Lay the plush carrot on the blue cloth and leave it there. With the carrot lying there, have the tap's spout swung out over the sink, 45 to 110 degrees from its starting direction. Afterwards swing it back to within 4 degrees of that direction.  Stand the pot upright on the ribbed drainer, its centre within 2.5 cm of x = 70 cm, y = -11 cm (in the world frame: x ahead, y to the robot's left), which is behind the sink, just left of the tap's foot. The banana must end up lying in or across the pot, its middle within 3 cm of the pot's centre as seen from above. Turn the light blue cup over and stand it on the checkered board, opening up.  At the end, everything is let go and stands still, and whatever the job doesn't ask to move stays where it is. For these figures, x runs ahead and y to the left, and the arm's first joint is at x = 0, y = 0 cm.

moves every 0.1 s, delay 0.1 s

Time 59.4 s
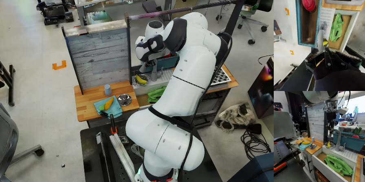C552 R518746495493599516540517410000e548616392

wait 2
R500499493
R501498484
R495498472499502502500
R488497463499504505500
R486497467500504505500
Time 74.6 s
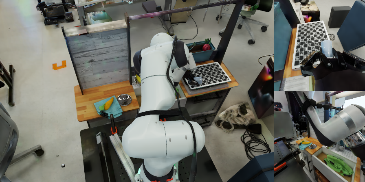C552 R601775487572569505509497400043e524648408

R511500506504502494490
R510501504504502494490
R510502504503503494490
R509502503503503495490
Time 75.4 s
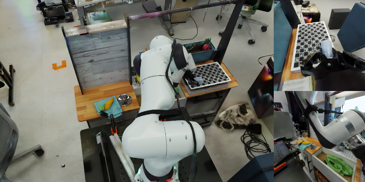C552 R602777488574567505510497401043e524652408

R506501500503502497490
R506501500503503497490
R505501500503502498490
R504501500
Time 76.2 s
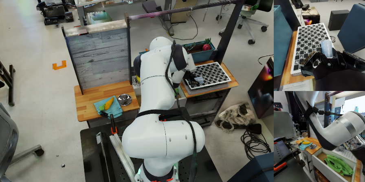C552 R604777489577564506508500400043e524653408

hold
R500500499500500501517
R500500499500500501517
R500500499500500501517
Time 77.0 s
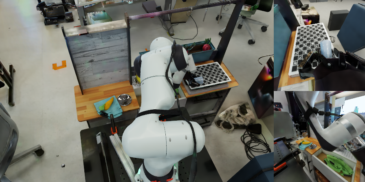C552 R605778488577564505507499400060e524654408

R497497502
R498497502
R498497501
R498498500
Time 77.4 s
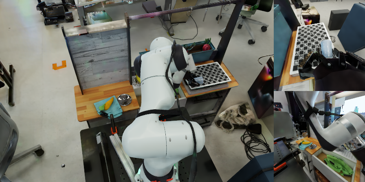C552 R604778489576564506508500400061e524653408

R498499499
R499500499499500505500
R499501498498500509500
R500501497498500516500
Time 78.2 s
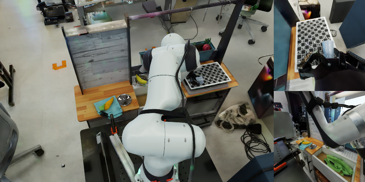C552 R604778490562578505507501400061e535648406

R495502493496499527500
R493505493496499527500
R493506493496499527500
R495507492495499527500
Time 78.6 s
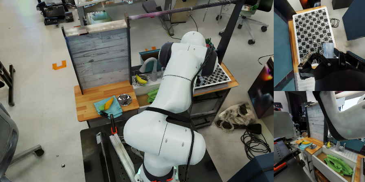C552 R604776491540592505507502400061e550643402

R495508492495499526500
R495509493495499527500
R495511494495499527500
R494515495495499527500
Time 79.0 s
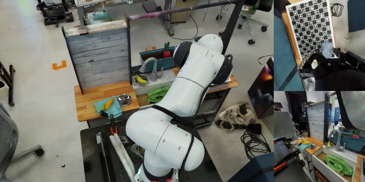C552 R604774490516599503507502400061e562643396

R494518497496499527500
R493521498496499524500
R493522499497499521500
R492522499498499515500
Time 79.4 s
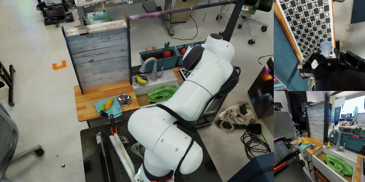C552 R604772489493600500507500400061e569649392

R491522499499499510500
R490520498499499507500
R490518497498499505500
R490516496498499505500
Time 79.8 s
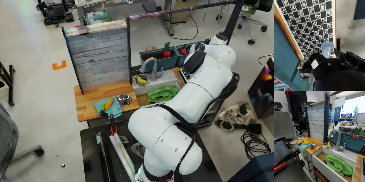C552 R604774490487599501507501400061e570655392

R491515495498499505500
R493514496498499503460
R496511498499499502460
R498506500499499500460
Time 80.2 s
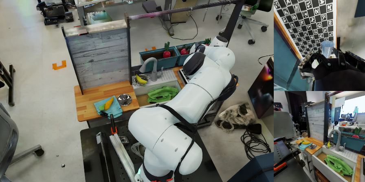C552 R602777489482598499508500400052e570657392

R500501500499500499460
R501499500500500499460
R501500498500500499460
R502500498500500499460
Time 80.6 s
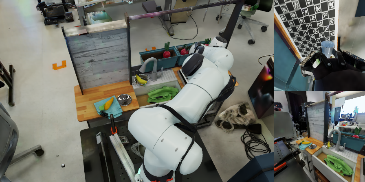C552 R601778489482598499508500400043e569659392

R503500498
R503500498
R502500498
R502500498
R502493498500500495490
R502486499500500491490
R501479498501500485490
R499473497501500479490
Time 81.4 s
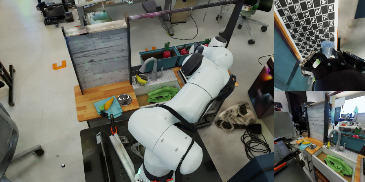C552 R603777490486599500509501400043e569657393

R496474494502499475490
R494478491502499473490
R493483489502499473490
R492487488503499474490
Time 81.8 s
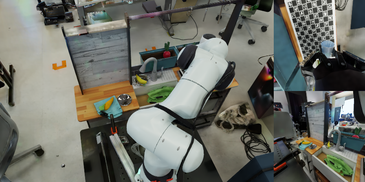C552 R605773492510599503511502401043e563646395

R492488489503498474490
R492489490504498475490
R491489492504498475490
R490490493505498475490
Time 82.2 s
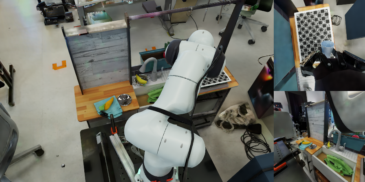C552 R606771491536593505514500401043e552640400

R490491494505498476490
R490493495506497476490
R490496495506497476490
R491500496506497476490
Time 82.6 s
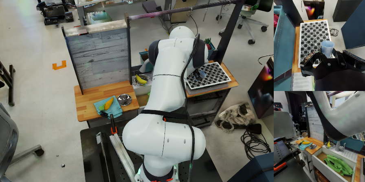C552 R606767490560580510517499401043e536639405

R491505497506496476490
R492509497505496476490
R494512497504497476490
R496513496504498474490
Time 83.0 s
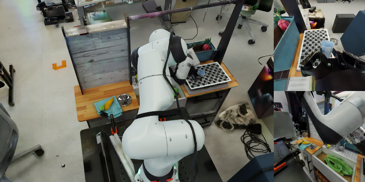C552 R605765490577562515520499402043e520644407

R497514498504498473490
R498515502504498473490
R498518504504497476490
R499520504503497480490
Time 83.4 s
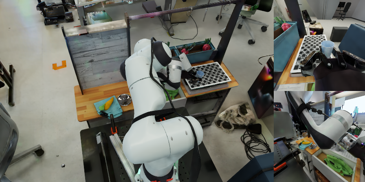C552 R604766488590541516519495402043e509655407

R500520504503497485490
R501519503503498491490
R501519503503498495490
R501517502503499497490
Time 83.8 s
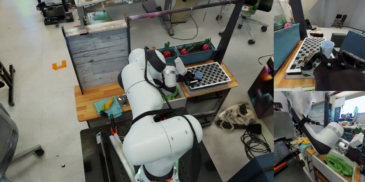C552 R604769489594528518520493402043e505665406

R500515500e512509501
R500514499e512506501
R500513498
R499514497
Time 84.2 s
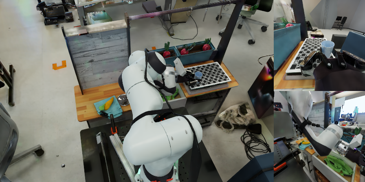C552 R604770490595525519521493402043e506667406

R499514497
R498514496
R498512497
R499508498
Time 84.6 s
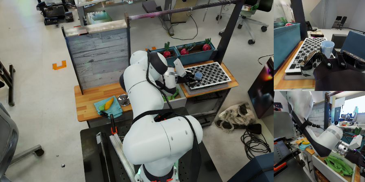C552 R604772490595525519521494402043e508668406

R499504500
hold
hold
hold
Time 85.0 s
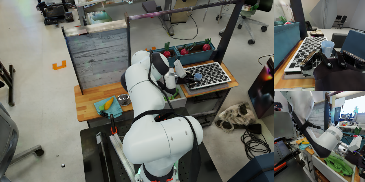C552 R604773489595525519521495402043e509668407

hold
hold
R500501499499499500529
R500501499499499500529
R500501499499500500529
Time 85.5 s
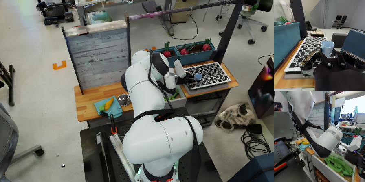C552 R604773490595525519521495402047e509668407

R499500499500500500521
R499499500500500500512
R499498501
R499498501
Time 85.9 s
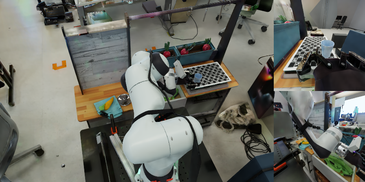C552 R604774489595525519521494402072e509668407

R499498501
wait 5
R493496498
R486493496
R471482493500500500507
R460472488500501500507
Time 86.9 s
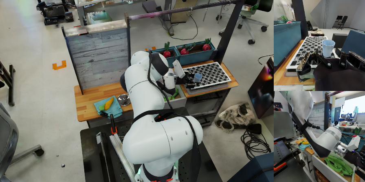C552 R602773490595525520522494403073e507667406

R459455484500502500509
R463443482
R474446480500503501506
R484454479499503502500
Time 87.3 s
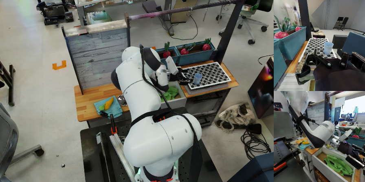C552 R590763491595524522524495403084e499659405

R494470479499503502500e494459495
R499484482498503502500e500472497
R502493486
R501498489
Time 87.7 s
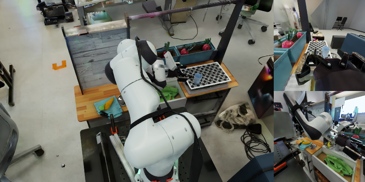C552 R588754488595524520522495403085e495649404

R500499491
R499499493
R499498495
R500497497
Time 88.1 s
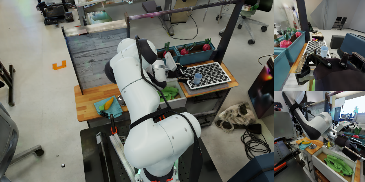C552 R587754487595525520522494403085e495648404

R501498498
R502499499
R502501500
hold
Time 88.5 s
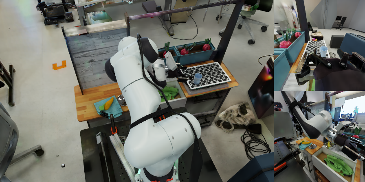C552 R587753486595526519521494402085e496646404

hold
hold
hold
hold
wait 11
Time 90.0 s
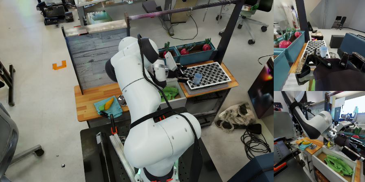C552 R587754486595526519521494402085e496646404

done
